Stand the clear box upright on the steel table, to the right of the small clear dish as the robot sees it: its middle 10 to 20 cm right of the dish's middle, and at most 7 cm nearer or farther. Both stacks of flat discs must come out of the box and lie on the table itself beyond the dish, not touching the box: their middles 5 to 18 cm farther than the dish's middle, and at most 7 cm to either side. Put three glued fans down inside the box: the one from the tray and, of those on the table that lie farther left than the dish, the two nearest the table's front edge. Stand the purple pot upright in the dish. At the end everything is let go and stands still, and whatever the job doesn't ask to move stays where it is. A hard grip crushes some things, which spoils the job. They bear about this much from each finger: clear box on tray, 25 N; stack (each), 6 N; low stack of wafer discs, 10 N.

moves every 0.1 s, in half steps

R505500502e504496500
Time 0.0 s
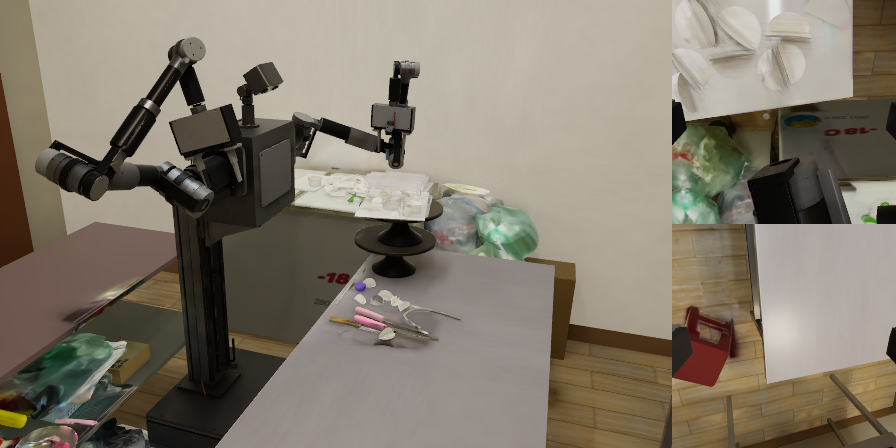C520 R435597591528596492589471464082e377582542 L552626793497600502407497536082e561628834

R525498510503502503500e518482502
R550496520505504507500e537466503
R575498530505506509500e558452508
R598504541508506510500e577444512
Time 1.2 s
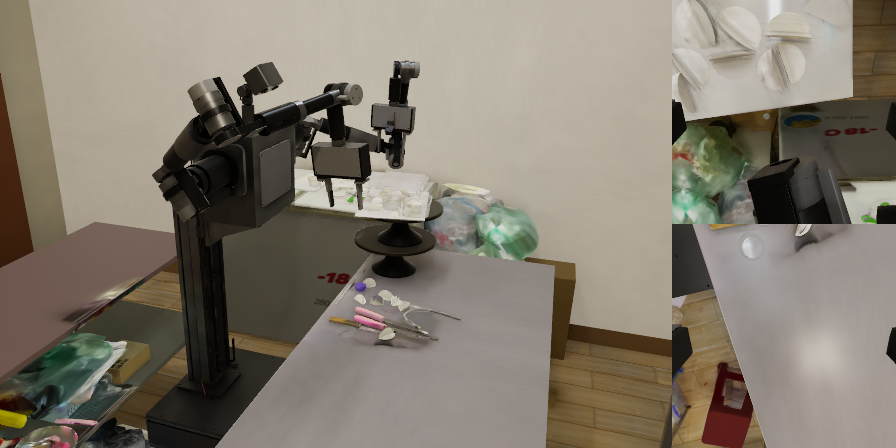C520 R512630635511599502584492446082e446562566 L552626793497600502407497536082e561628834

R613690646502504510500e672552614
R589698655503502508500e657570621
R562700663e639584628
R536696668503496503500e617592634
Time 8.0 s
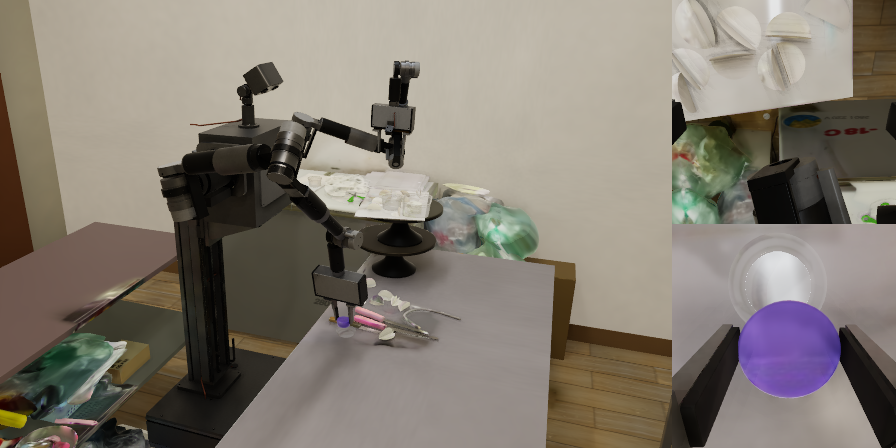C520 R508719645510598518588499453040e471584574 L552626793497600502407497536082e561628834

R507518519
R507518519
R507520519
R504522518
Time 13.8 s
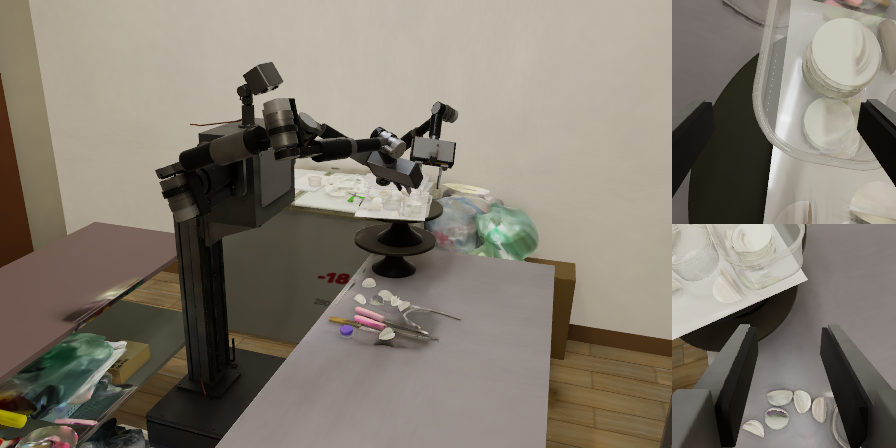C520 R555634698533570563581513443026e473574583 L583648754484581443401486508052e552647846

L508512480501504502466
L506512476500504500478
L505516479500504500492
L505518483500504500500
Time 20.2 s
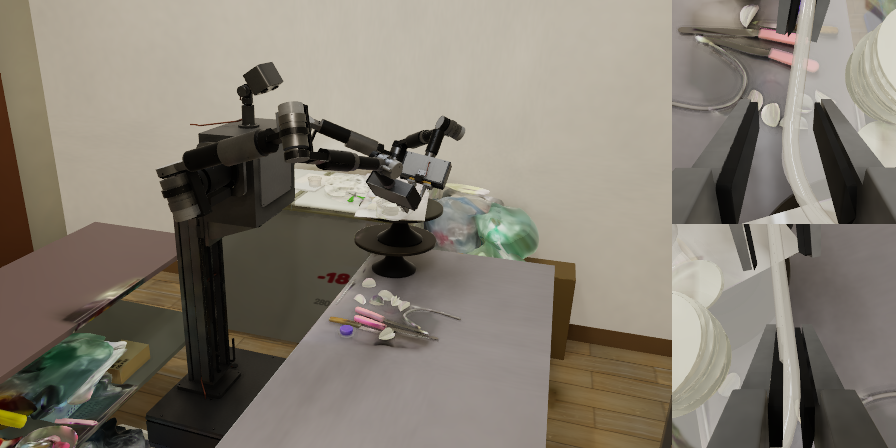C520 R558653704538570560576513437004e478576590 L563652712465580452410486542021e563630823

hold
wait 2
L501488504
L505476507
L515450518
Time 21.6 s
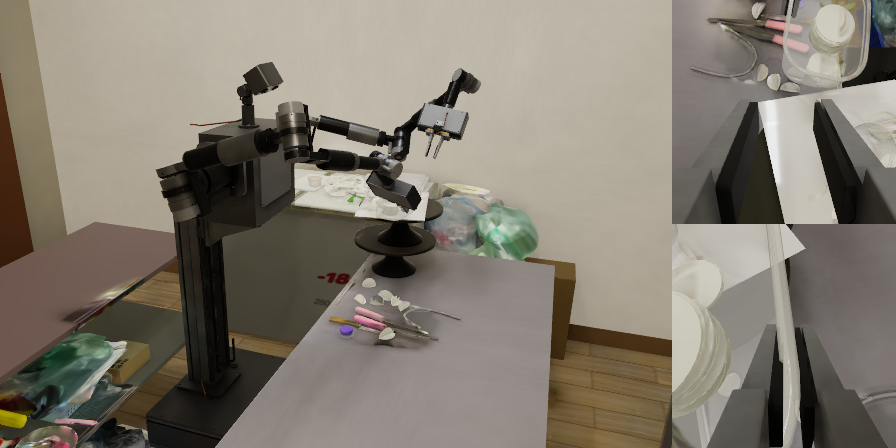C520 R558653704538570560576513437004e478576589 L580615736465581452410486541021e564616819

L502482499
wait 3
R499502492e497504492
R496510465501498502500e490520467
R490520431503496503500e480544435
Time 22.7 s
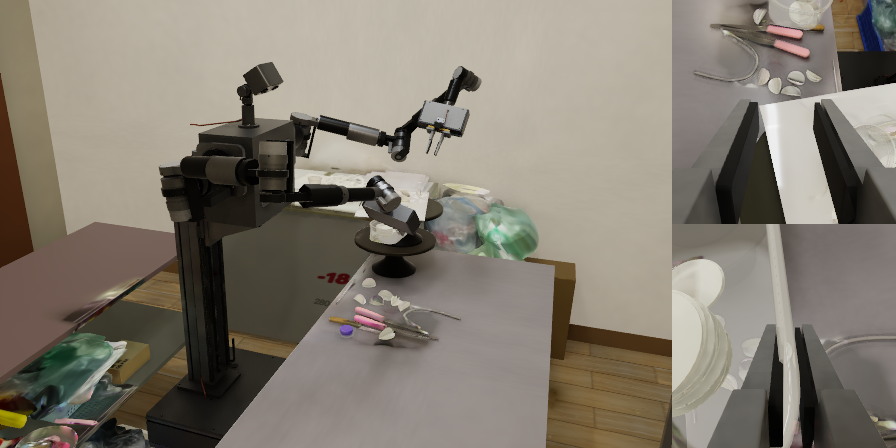C520 R550663672530570565581516444004e463596562 L580613736465580452410486541021e564616817

R427570324505490502500e376600382
R411574322504492500500e354592394
R395574325502492499500e342578411
R383570338499492498500e338562432
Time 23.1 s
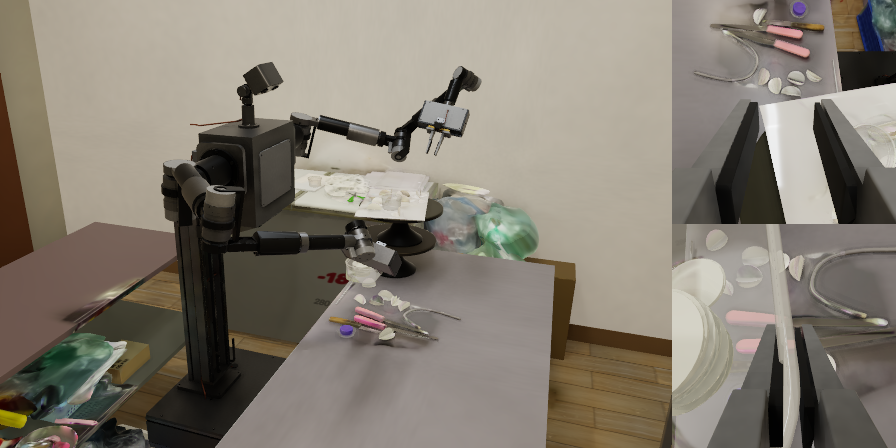C520 R529678636525569568586516452004e434613542 L580613736465580452410486541021e564616817

R379562357499492496500e343542451
R385552378497492497500e358524467
R398540401497494499500e382512481
R421526429497496499500e411504490
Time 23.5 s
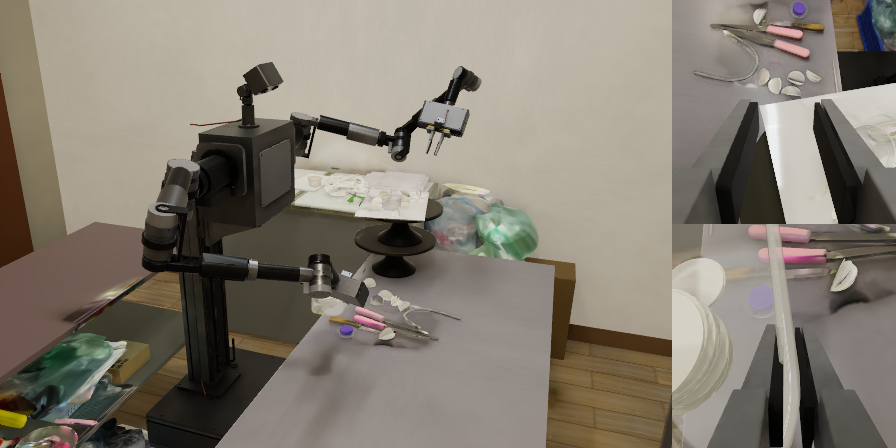C520 R507688613522570568590513458004e408619535 L580613736465580452410486541021e564616817

R453516460e449500495
R484506485e482498498
R497502497
hold
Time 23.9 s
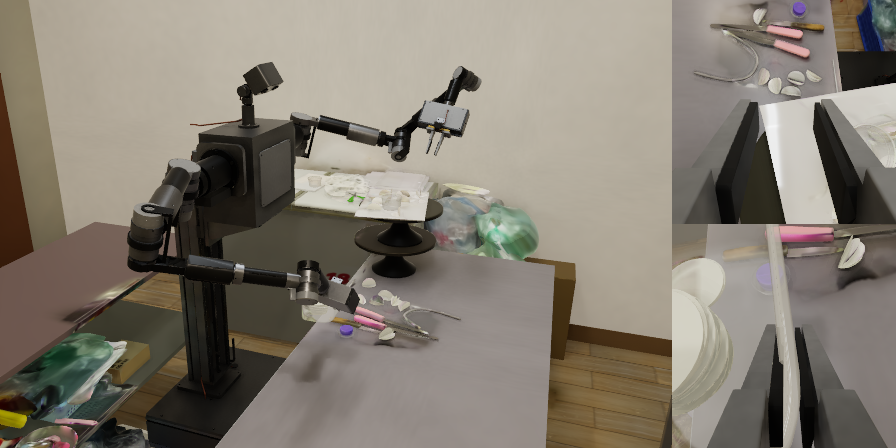C520 R502689609522570568590513458004e402620535 L580613736465580452410486541021e564616817

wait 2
R504534500e509514501
R508616499e525544506
R498680501e536568510
R483658506e528562511
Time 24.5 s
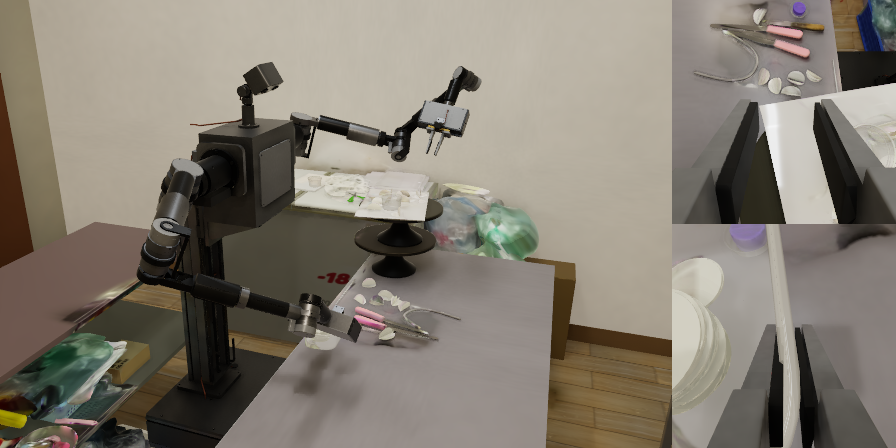C520 R503713609522570568590512458004e406627536 L580613736465580452410486541021e564616817

R487574505e513530506
R494516502
hold
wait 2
R501510502
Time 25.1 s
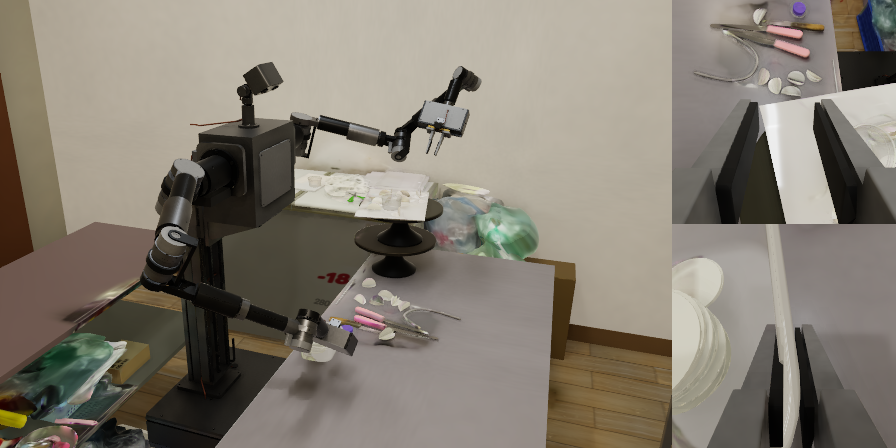C520 R502720610521570568590513458004e408630537 L580613736465580452410486541021e564616817

R501520502
R500526500
R500526500
R498522501
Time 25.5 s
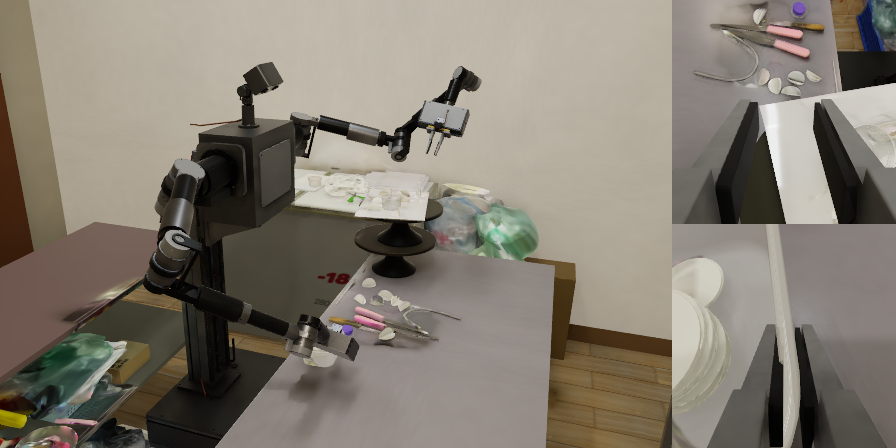C520 R503724609522570568590513458004e409632537 L580613736465580452410486541021e564616817

R498520501
R500518500
R501514502
R499508503500498500521
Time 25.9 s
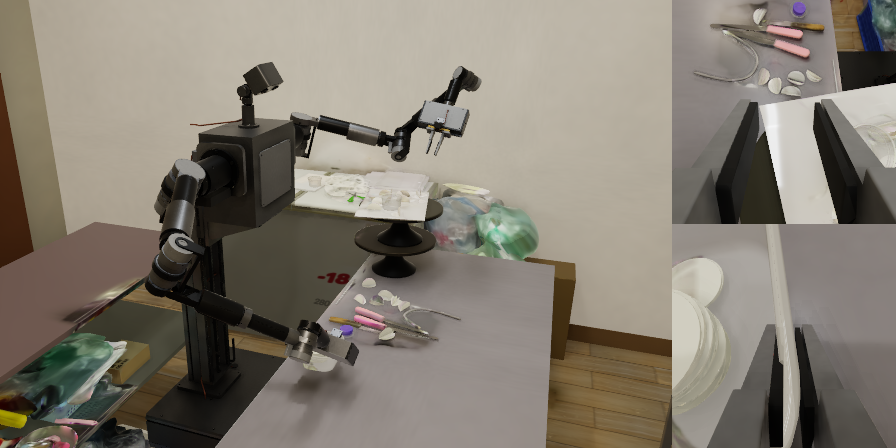C520 R503727609522570568590513458011e409634538 L580613736465580452410486541022e564616817

R498502501500498500521
R500500500500500500506
hold
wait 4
R501488497
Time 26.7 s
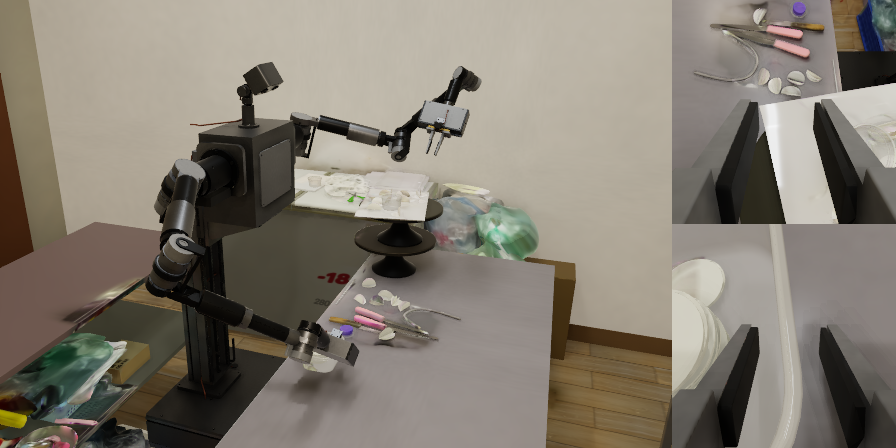C520 R502727610521570568590513459025e409633538 L580613736465580452410486541022e564616817

R500476496
R503450490
R504426488
R494416500494488496540
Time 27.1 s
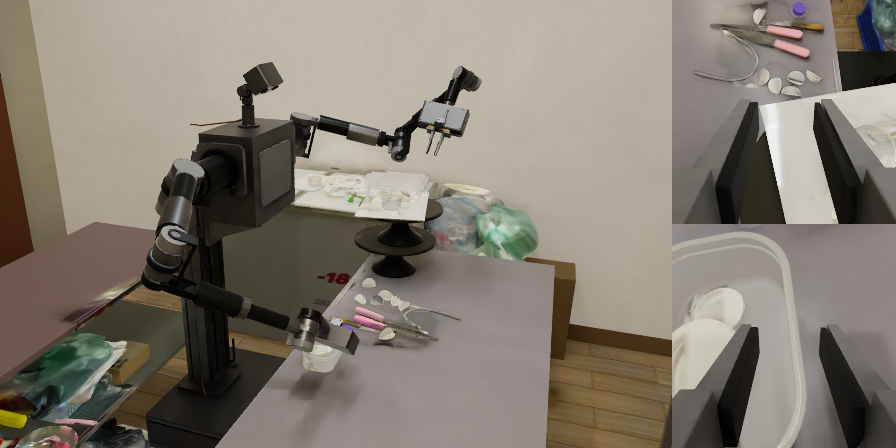C520 R502716609520570568591513460037e408629537 L580613736465580452410486541022e564616817

R480416514486474492540
R478412516485470488521
R482412515485470488506
R492450507492484495500
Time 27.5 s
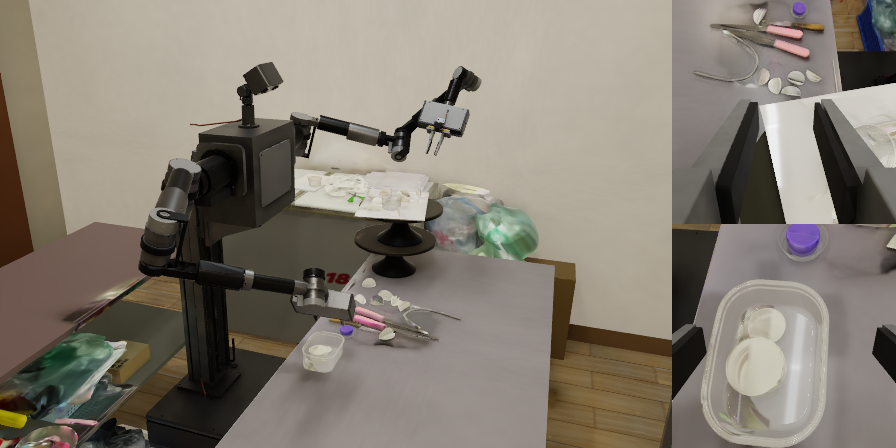C520 R497699612511576565598504479070e407621535 L580613736465580452410486541022e564616817

R503484501
hold
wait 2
R495508510494490496500e511498502
R486528537483462487500e547492506
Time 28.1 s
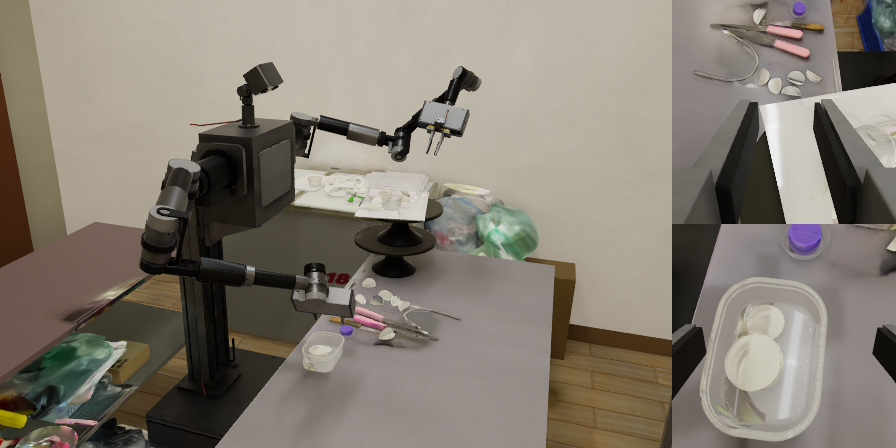C520 R497699612510577563598503481070e408620535 L580613736465580452410486541022e564616817

R474550563468430476500e590478514
R467564561453402466500e622458525
R466564536444386463500e635438538
R477552502443382466500e634420551
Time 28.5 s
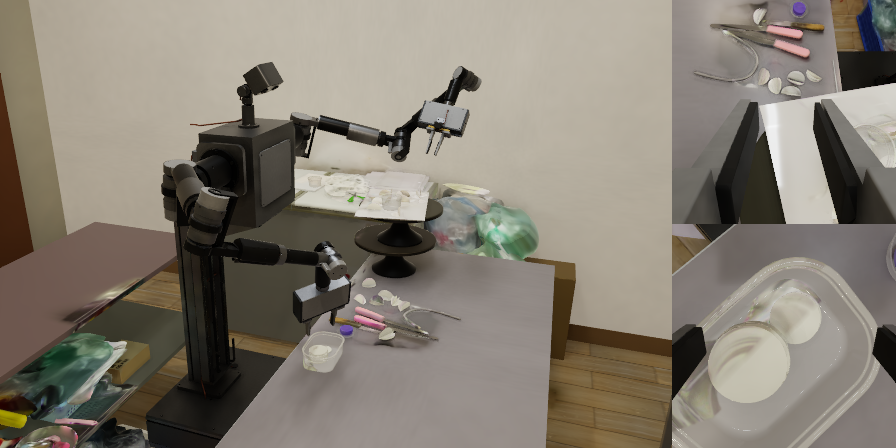C520 R490714622495595530580486558070e433610541 L580613736465580452410486541022e564616817

R492534473445388471500e615412558
R506518459453410477500e586420554
R510506469472446487500e550446537
R503500486490480495500e518478515
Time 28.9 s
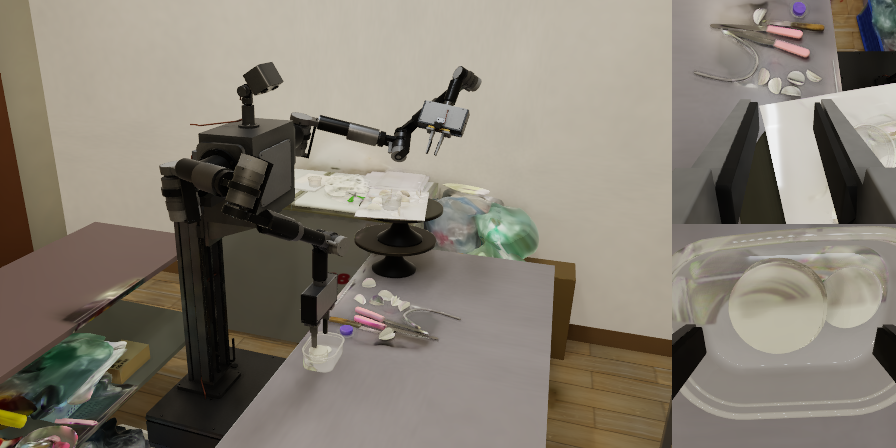C520 R490718616500600501536499593070e449597550 L580613736465580452410486541022e564616817

hold
hold
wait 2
R498510501498498501500
R496522500498494501500
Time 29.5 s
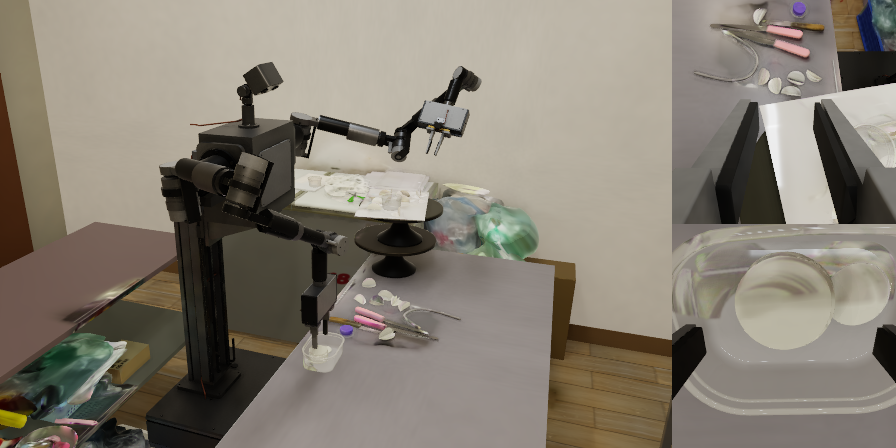C520 R490718615500600500534500594070e450597551 L580613736465580452410486541022e564616817

R493528498
R494528500500496500500
R496526500
R497526499
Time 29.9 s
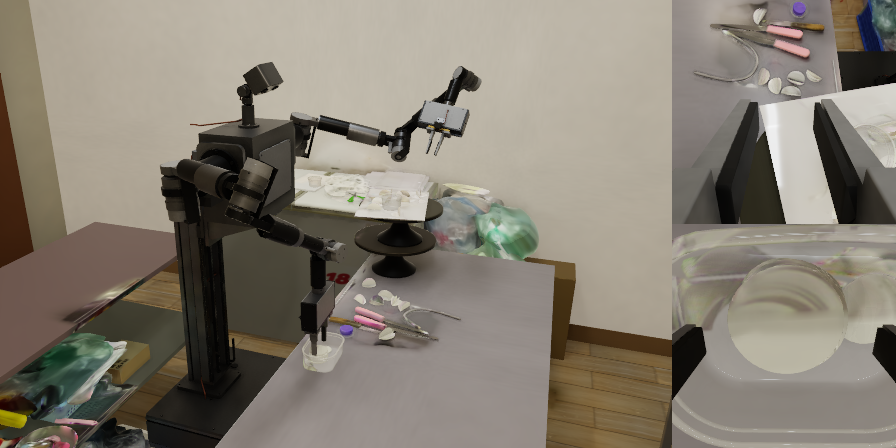C520 R489724615501600499532500595070e451600551 L580613736465580452410486541022e564616817

R497526499
R498524501
R498520501
R498516501
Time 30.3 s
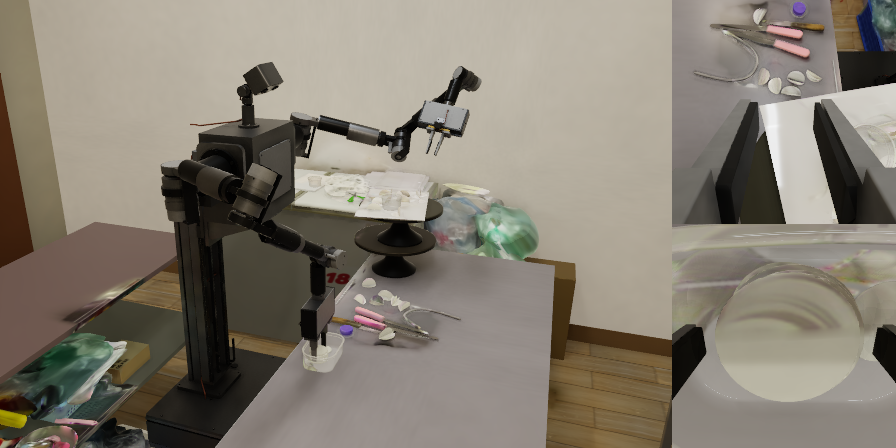C520 R489728615501600499531500595070e452602552 L580613736465580452410486541022e564616817

R500508500500500500485
R500502500500500500485
R500500500500500500494
hold
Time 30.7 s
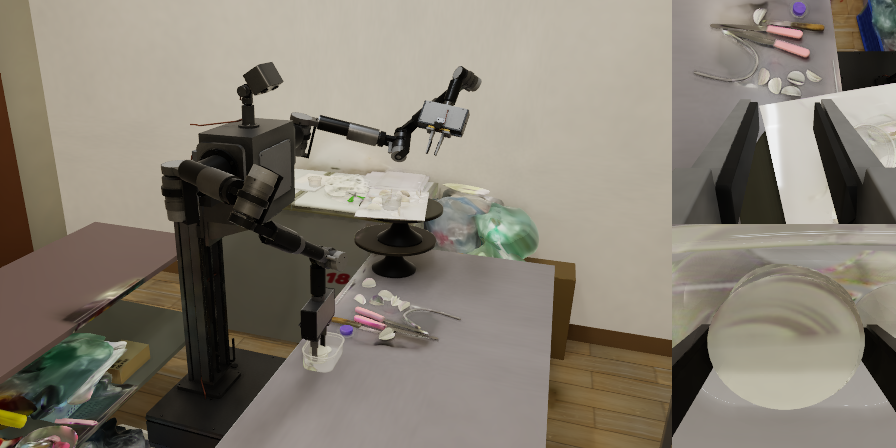C520 R489729615501600499531500595057e452602552 L580613736465580452410486541022e564616817

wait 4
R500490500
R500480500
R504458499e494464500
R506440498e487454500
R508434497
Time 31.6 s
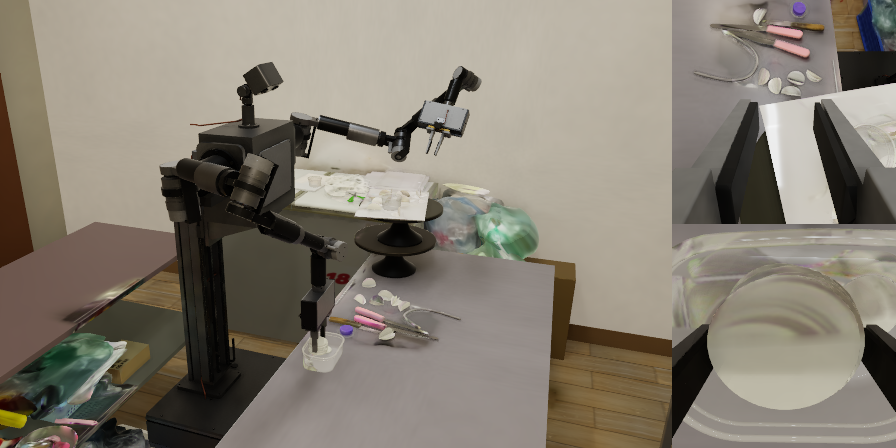C520 R489720615500600499531501595057e451596552 L580613736465580452410486541022e564616817

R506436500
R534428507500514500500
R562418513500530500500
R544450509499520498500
